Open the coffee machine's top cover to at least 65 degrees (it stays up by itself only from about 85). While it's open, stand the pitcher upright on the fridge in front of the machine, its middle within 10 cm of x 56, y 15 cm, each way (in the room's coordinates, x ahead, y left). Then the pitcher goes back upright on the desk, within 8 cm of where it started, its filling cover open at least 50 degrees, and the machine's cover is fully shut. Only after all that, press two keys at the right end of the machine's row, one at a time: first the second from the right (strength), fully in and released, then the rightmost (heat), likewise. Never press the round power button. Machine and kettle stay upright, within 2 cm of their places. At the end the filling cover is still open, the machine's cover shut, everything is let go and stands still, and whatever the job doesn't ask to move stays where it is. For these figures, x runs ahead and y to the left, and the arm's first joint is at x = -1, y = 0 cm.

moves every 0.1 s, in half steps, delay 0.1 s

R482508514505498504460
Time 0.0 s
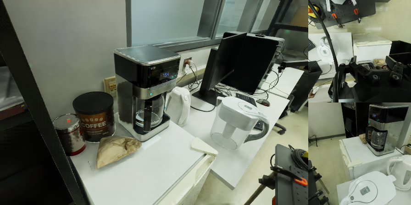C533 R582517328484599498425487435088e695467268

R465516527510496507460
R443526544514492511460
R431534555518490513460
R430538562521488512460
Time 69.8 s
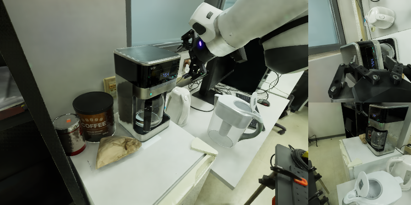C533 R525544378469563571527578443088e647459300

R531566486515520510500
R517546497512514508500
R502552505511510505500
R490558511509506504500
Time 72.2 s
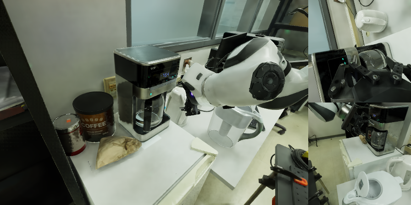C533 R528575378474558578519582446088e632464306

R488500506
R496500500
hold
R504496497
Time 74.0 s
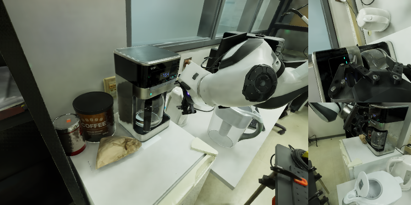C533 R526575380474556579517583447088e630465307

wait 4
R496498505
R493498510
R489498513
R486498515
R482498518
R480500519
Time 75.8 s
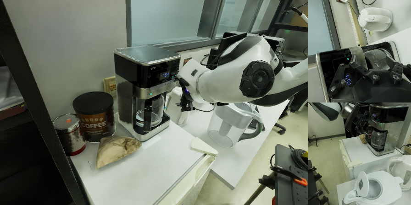C533 R525573382474555579516583447088e630465307

R479514512
R479512512
R481514511
R487512509
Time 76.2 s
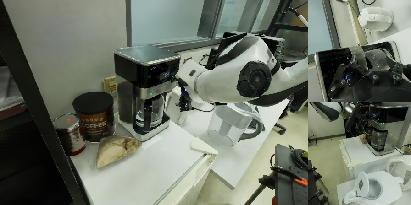C533 R524573383474555579517584448088e629466307

R488508507
R500500500500500500500
R500500500
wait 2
R505500494
R512500488
R518500482
R523500476
R530500470
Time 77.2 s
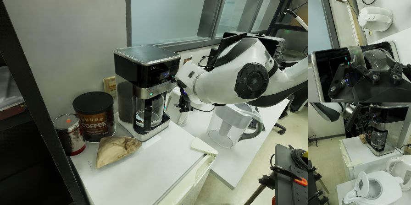C533 R524574383474555579517583447088e628466308

R534498466
R534494476
R533488487
R531486495
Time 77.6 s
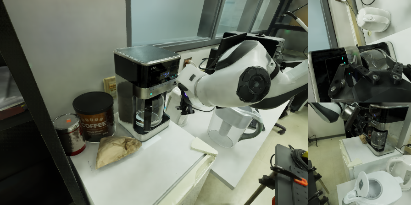C533 R525576381475556579519583447088e628466308

R530484501500500504500
R531486504
R530488506
R527488500
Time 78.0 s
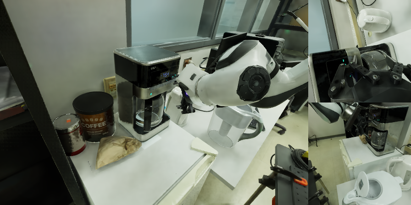C533 R526576383475556579519583447088e629466308

R525488494
R521488488
R520488485
R520488485
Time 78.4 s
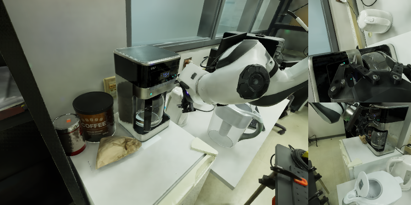C533 R527576384475556579519583447088e629466308

R520488485
R520488487
R517490488
R512494493
R506498496
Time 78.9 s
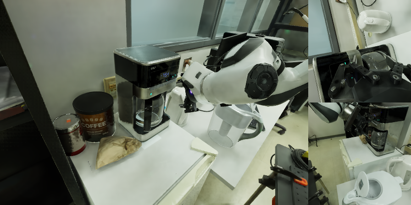C533 R529575383474556579517583447088e631465307

hold
R496502503
R494502504
R494502504
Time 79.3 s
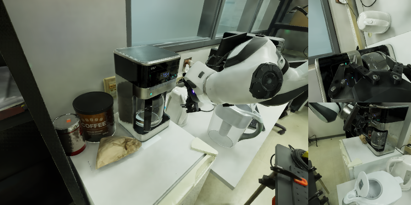C533 R530574382474556579517583447088e633464307

R494502504
R494502504
R494502504
R494502504
R494502504
R494502504
R495504502
R495504502
R496504503
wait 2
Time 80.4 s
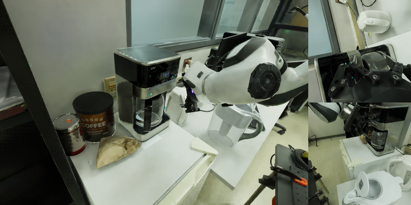C533 R529574383474556579517583447088e632464307

hold
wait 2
R498498504
R495498506
R491498509
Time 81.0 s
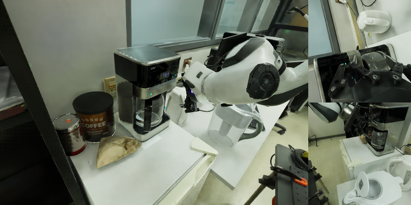C533 R529574383474556579517583447088e632465307

R490500511
R490502511
R490502511
R490502511
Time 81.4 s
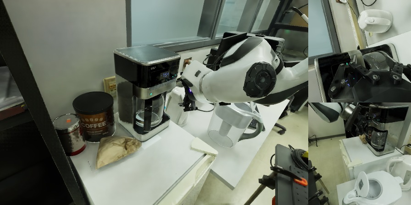C533 R528574385474555579516583447088e631465308

R489502510
R489502508
R489502508
R492502507
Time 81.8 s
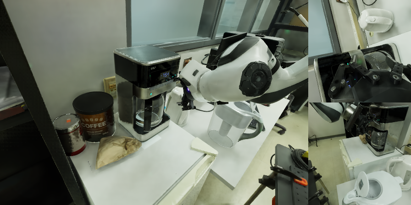C533 R527574386474555579516584447088e630466308

R493502505
R493502505
R493502505
R500500500500500500500
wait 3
R506500492
R513500486
R519500478
R526500473
R533494463
R540486455
R554456435
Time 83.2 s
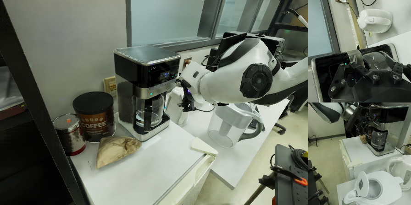C533 R528575384474556579517583447088e631465308

R567430417
R582408400
R595394390
R587418416504504497500
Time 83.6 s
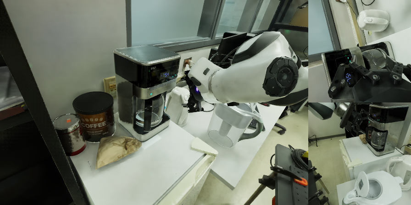C533 R531568375472556578516583446088e638462303

R584432432504504497500
R578450444504506495500
R566468461503506495500
R552480470503506495500
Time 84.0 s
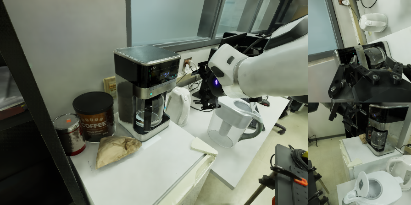C533 R537558366471555578516583447088e650458296

R543490481502506496500
R539496488502506496500
R537498489502506496500
R534496490502506496500
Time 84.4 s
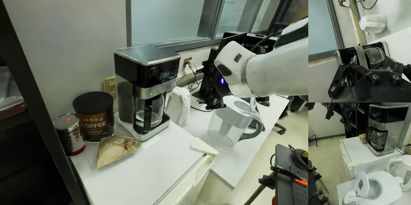C533 R539557365472555578516583447088e654457295

R529494490
R520492490
R512494494
R504498497
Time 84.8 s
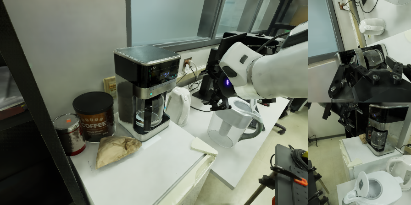C533 R543556363474555579515583447088e656457294

hold
R495502502
R495502502
R495502502
R495502502
R495502502
R495502502
R495502502
R495502502
R495502502
R495502502
R495502502
R495502502
R495502502
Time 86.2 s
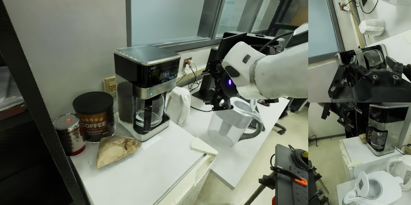C533 R543556363474555579516583447088e657457293

R496502503
hold
hold
hold
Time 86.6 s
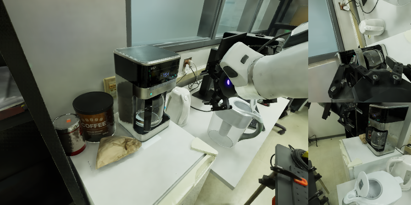C533 R543557363474555579516583447088e656457293

hold
hold
hold
hold
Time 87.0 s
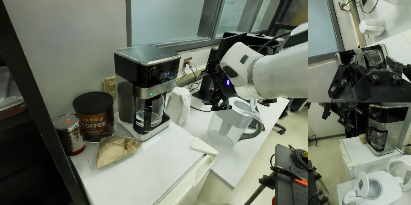C533 R543557363474555579516583447088e656457293

hold
hold
hold
hold
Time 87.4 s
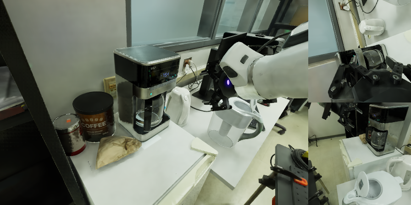C533 R543557363474555579516583447088e656457293

hold
hold
hold
hold
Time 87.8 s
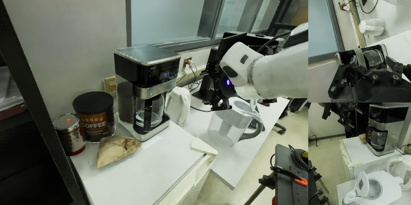C533 R543557363474555579516583447088e656457293

done
